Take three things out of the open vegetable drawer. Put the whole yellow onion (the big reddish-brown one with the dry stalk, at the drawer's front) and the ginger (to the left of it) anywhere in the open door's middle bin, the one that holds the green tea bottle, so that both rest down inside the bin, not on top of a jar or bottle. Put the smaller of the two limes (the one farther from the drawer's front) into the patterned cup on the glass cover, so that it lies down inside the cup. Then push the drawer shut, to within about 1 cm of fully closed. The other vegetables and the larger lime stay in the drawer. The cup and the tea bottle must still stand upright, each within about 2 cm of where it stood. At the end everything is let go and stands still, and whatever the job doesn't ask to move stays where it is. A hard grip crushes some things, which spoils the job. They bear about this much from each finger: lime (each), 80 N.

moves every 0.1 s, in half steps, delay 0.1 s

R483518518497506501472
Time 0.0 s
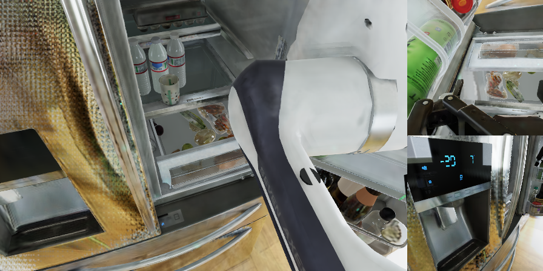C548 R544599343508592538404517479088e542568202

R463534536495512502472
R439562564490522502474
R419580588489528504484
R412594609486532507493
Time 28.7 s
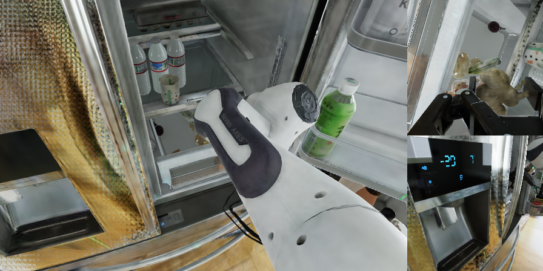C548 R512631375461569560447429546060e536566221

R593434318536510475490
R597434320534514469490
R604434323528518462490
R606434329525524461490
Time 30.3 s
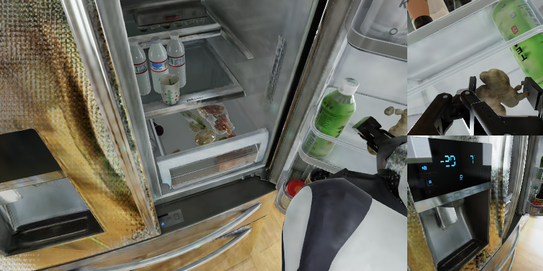C548 R587592328530560574430461560060e510582181

R609552603483492494490
R588566605486490498490
R560576603487488499490
R542582599488488501490
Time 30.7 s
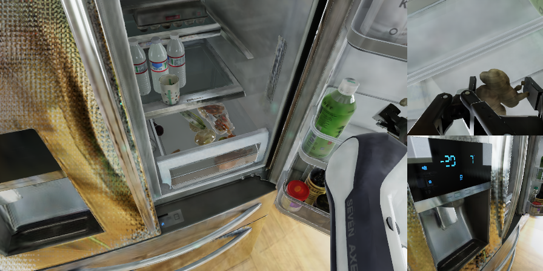C548 R602601341528566570429465561060e521572197

R525582589490488502490
R516580580491490505490
R507568565494492504490
R504560553497492503490
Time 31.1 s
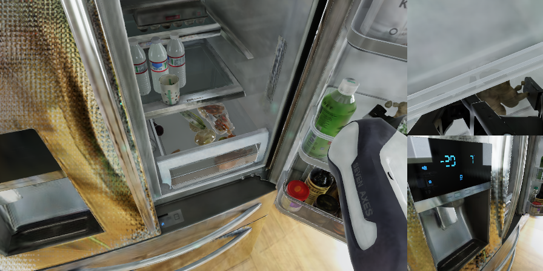C548 R605613353523570567427466560060e530567208

R501546540497494501490
R498536532499494502490
R495522520
R494510513
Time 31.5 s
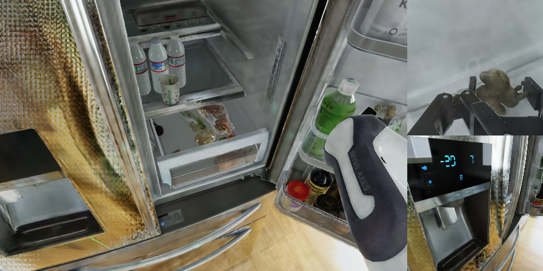C548 R606620358521572566427466560060e533566214

R495502506501496498514
R494498504501496498514
R492500503501496498514
R492502503501496498509
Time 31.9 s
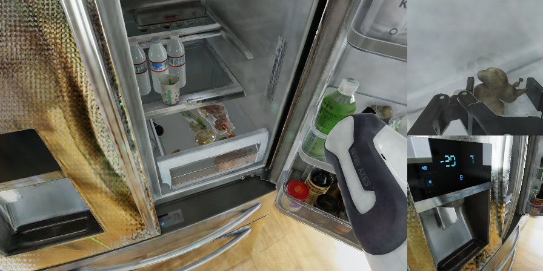C548 R606620358520572567427466559073e534566215

R493504501
R496504500
R496504498
R499504497
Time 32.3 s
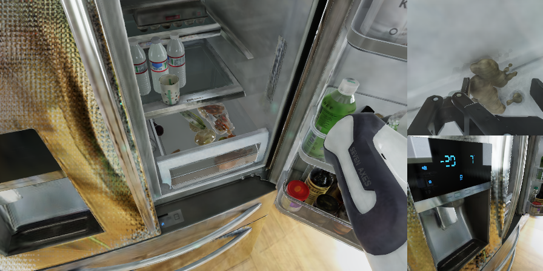C548 R606620359520571567426466558074e534566215

R499504497
R499504497
R499504497
R497504497
hold
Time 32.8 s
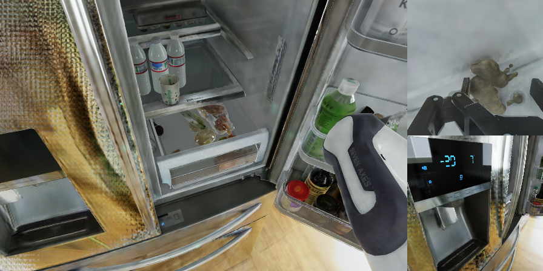C548 R606620359520571567426466558074e534566215

hold
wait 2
R499478484500498496500
R496460470502494492500
R494442451501490487500
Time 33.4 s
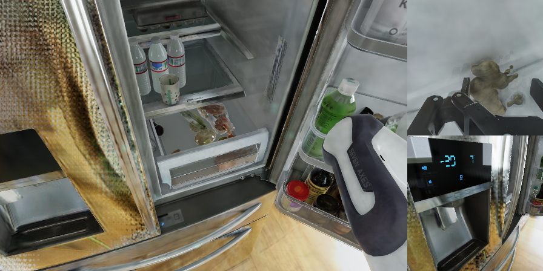C548 R605619358520571568425467557074e534566213

R493432435500488485500
R483428417497486483500
R476428405496484480500
R463432395495482478500
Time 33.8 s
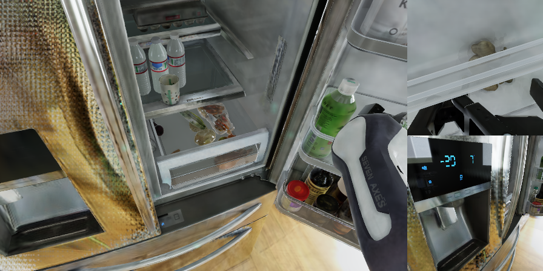C548 R604608351521567571419471551074e531568204

R455438389494482475500
R437450389488480474500
R425460390483480475500
R407478402478478476500
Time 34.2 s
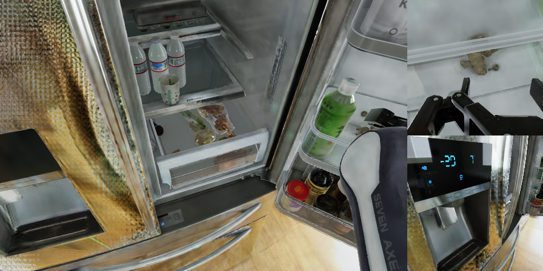C548 R597598338521566572411481543074e525573191

R393490413473478477500
R372512434467478476500
R357528451461478475500
R346548479456478475513
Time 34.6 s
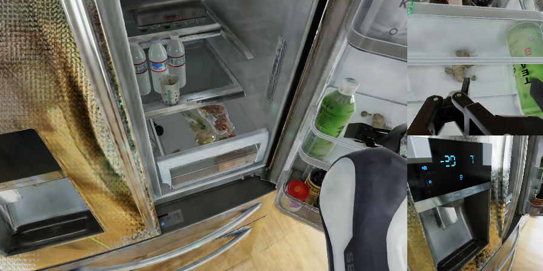C548 R578597328518573566405495531074e520579181

R343562500454480476513
R352572528453484478512
R363576549452486480500
R384574574453486483500
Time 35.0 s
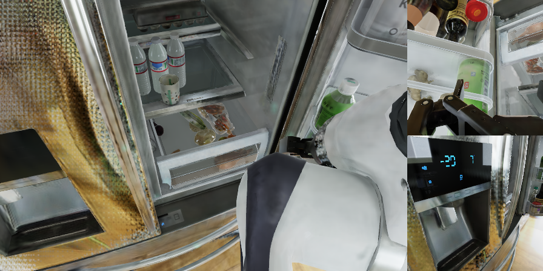C548 R552607329518583552402510516087e518579182

R399570594452486484500
R415572617451486486500
R422574634450486488500
R430580651450484488500
